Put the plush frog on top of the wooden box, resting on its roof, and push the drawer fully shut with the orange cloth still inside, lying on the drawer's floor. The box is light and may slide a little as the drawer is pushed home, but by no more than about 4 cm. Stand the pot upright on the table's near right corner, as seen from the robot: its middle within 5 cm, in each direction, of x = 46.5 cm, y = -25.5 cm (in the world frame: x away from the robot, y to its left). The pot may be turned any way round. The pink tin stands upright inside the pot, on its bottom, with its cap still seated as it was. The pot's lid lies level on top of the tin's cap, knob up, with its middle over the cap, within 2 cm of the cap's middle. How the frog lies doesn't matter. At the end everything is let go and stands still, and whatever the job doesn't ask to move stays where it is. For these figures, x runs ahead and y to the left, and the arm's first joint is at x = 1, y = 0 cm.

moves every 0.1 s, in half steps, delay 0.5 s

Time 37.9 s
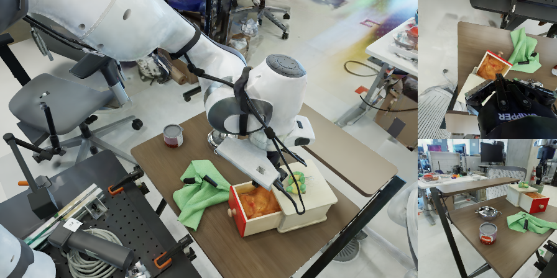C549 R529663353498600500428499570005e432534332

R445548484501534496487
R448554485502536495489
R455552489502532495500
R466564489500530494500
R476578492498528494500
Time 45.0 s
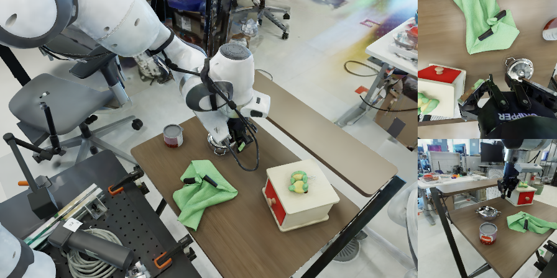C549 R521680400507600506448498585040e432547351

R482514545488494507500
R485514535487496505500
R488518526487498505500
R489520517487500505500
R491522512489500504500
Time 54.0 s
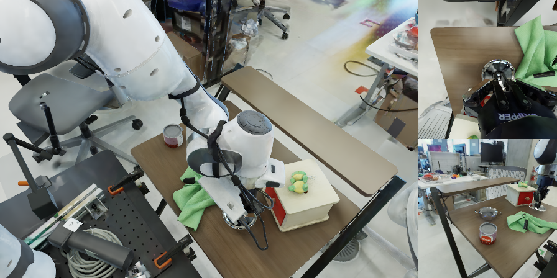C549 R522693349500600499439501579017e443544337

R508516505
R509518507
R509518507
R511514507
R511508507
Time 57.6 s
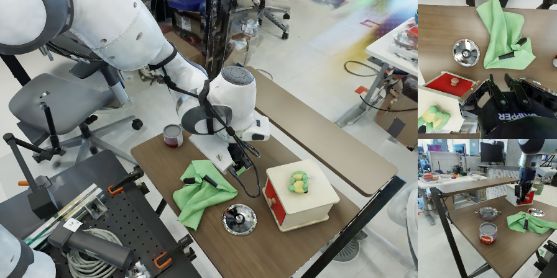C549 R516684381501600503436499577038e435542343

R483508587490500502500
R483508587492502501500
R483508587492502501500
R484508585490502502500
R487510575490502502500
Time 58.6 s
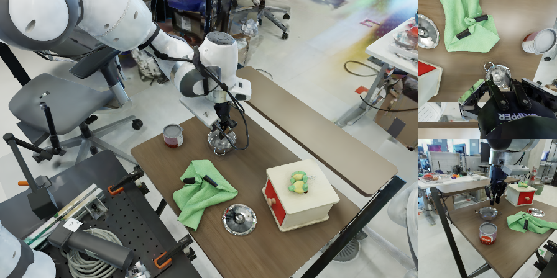C549 R507683416500600504434497575038e431550355

R497514514490502502500
R496516512492502501500
R496514512491504499500
R493514511491504499500
R493514511491504499500
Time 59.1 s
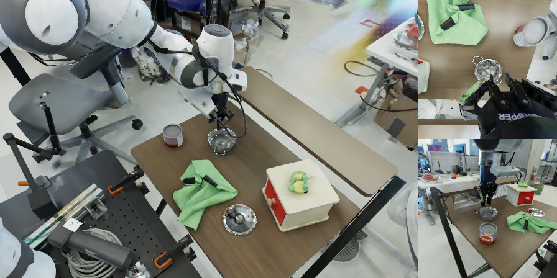C549 R506684426500600504434497575038e430554359

R496510506492502501500
R496508501492502501500
R499504496492502501500
R498504494492502501500
R497502492492502501500
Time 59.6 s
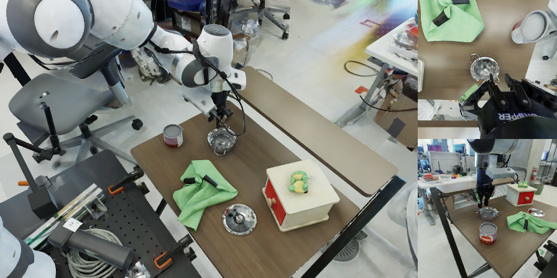C549 R505686430500600504434497575038e431557361

R497504492492504501500
R498502494492502501500
R501502496494502500500
hold
hold
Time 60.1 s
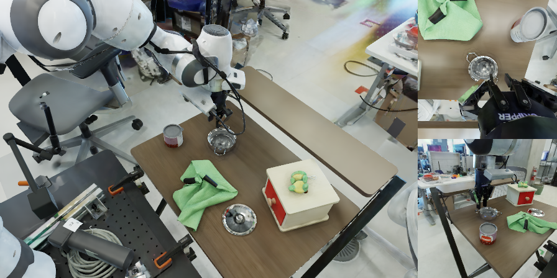C549 R505687431500600503434498575038e431558361

hold
hold
hold
hold
hold
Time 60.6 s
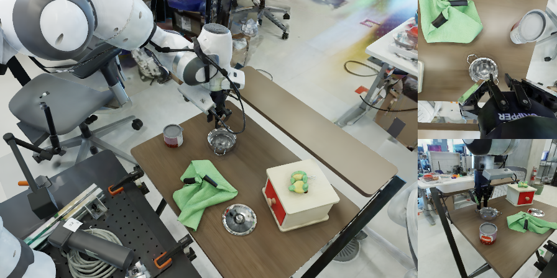C549 R505687430499600500434500576038e431559362

hold
hold
hold
hold
R496522499
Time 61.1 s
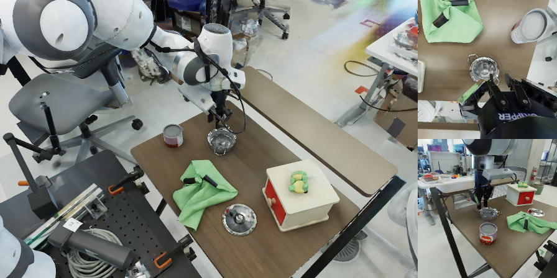C549 R505687430500600499435500576038e431559362

R492538501
R492548503
R494550507
R498544513
R504538516508500497500
R504530518508502497500
R506526517508502497500
R505524519508502499500
R505524519508502499500
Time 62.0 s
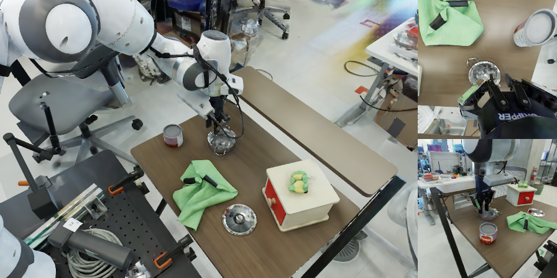C549 R503693428499600497434502575038e431562363

R505524519508502499500
R506520517510502498500
R506514517510502498500
R506510517508502499500
R504506516509502501500
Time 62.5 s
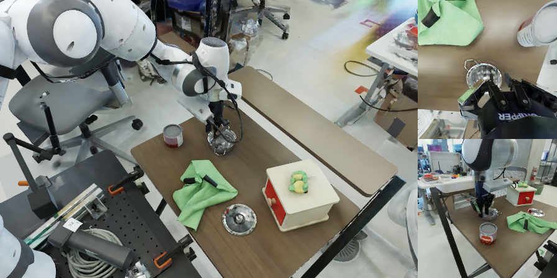C549 R503698428499600496434503575038e432565365

R504504518509502501500
R504504516509502501500
R505504513508500499500
R505504507
R501502504
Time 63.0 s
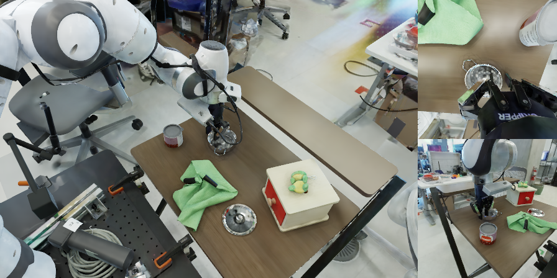C549 R503700428500600496434503575038e432566366

hold
hold
hold
hold
hold
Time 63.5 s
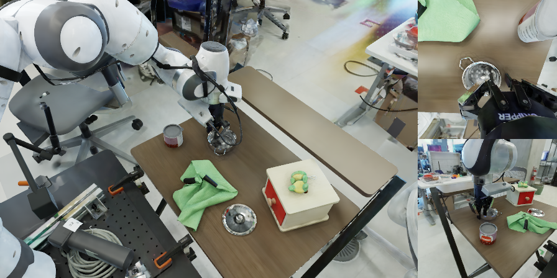C549 R504701430500600500435501576038e433567365

R499500496498500501461
R499500496498500501461
R499500496498502501465
R499500496498502501475
R499500496498502501486
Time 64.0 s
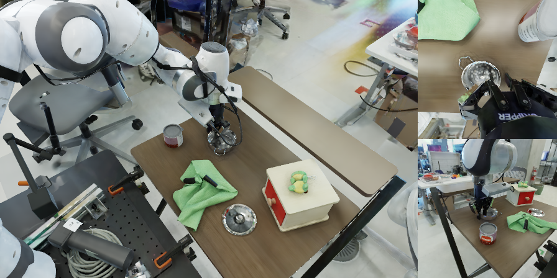C549 R504701431500600500434500575038e433567365

R499500496498502501492
R499500496498502501492
R499500496498500501492
hold
hold
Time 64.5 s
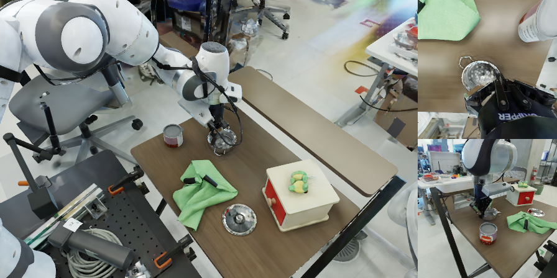C549 R504701431500600500434500575008e433567365

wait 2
R502464487498502501492
R504430477498504501492
R513418455500506500492
R516414434500506500492
R517422417500506500492
R508440429
R507456425501502502492
R510464417
R516468409502500499492
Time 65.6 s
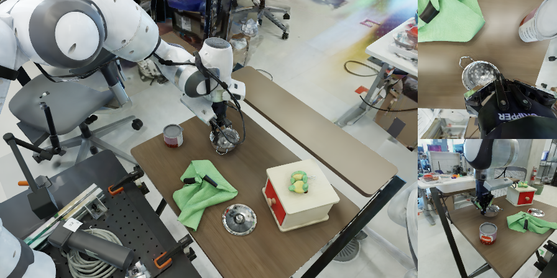C549 R507695428500600499436501577008e433564363

R515472424
R517474424505500496492
R519476423505500496492
R520478414505500496492
R517480430505500496492
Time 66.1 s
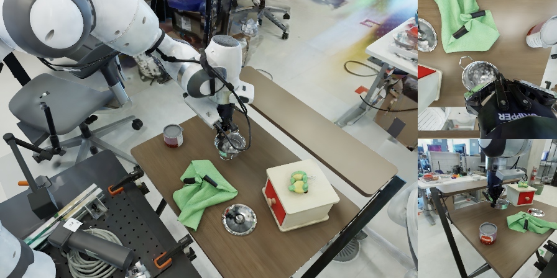C549 R511688414499600498440501580008e433555358

R516480428506500493492
R517480425506500493492
R517482417506500493492
R513482431505500496492
R514482429507500495492
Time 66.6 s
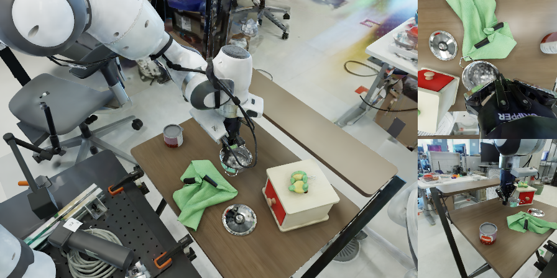C549 R515686398498600497443501582008e435550352

R514482427507500495492
R514482416506502493492
R511482432506500493492
R509482431506502493492
R507482427507502495492
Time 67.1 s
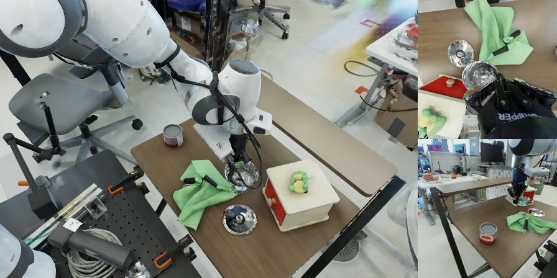C549 R518686383498600497445501584008e436546347

R508484418507502495492
R507484431506500493492
R508484429506500493492
R506486428506500493492
R505486420506502493492
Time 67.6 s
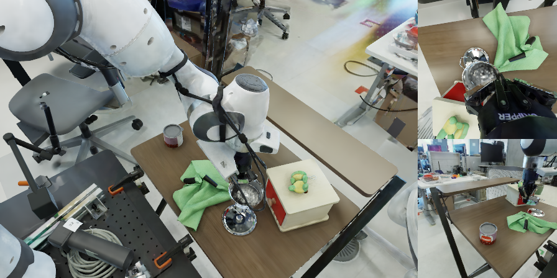C549 R520686368497600497448501585008e438543342

R505486432506500493492
R504490428506500493492
R503494427505502492492
R504498418505502492492
R503496433505500492492
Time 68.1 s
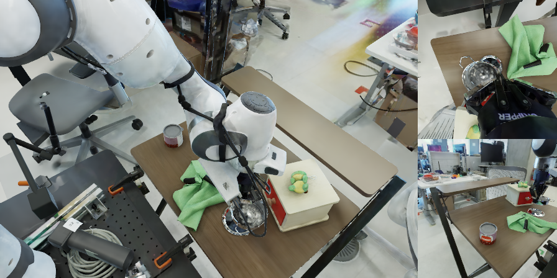C549 R521686353497600497451501587008e440541337

R504506435505500492492
R506512440505500492492
R505518445505500492492
R506516459504500492492
R509524473504500492492
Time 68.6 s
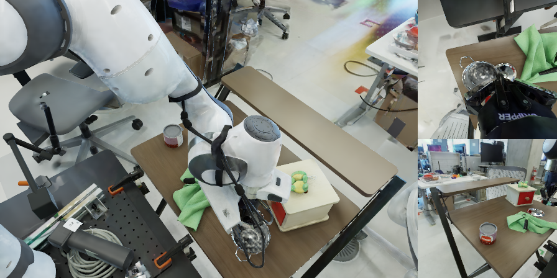C549 R521688338496600497454501589008e442540332

R512528485502498493492
R512532491502498493492
R514530493501498491492
R517526494501498491492
R519518495501496491492
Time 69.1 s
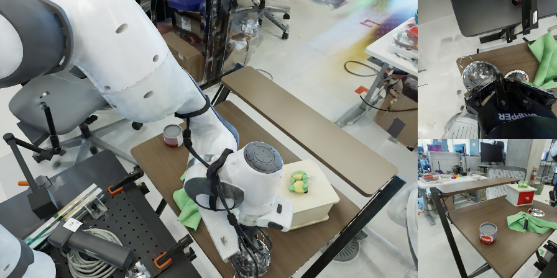C549 R520691326496600499457499590007e445540328

R521514499501496491492
R522514501501496491492
R522516503502496493492
R522516503502496493492
R524512502502496493492
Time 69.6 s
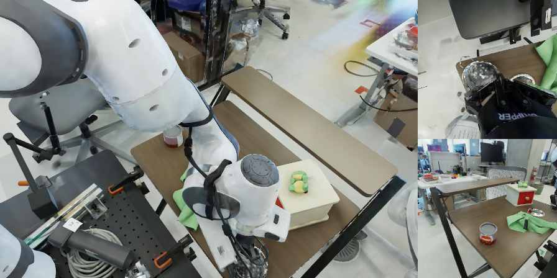C549 R519697324496600499458499591007e448543328

R524506502501496491492
R524502502503496490492
R525500504503496490492
R522500503501496491492
R518500502502498493492
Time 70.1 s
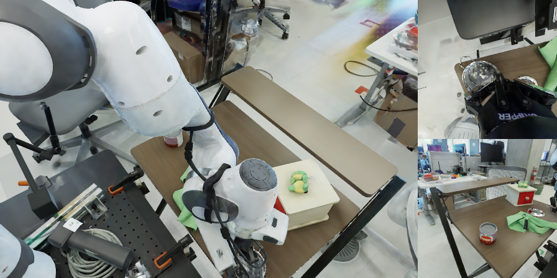C549 R518699324496600499458499591007e449544328

R511500502
R507500502
hold
hold
hold
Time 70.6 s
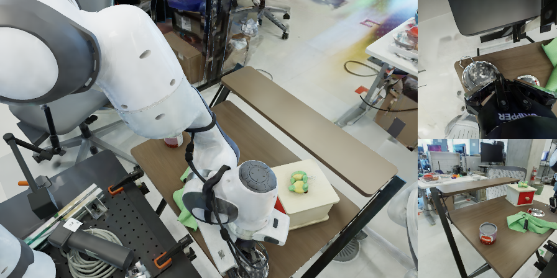C549 R520700324499600499457500590007e450545328

hold
R498500501500500500540
R497498499500500500540
R497498499500500500540
R497498499500500500540
R495460504498500501540
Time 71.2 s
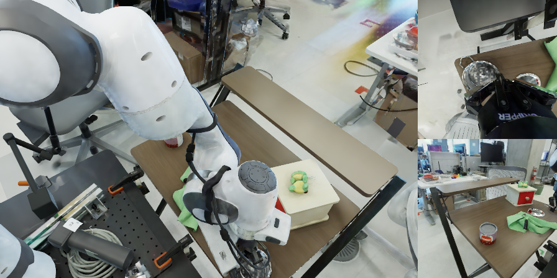C549 R522700324500600500457500590007e451545327

R493424509498502501540
R473398544499506503540
R446386579501510504530
R425406598502512506520
R415434599500512506510
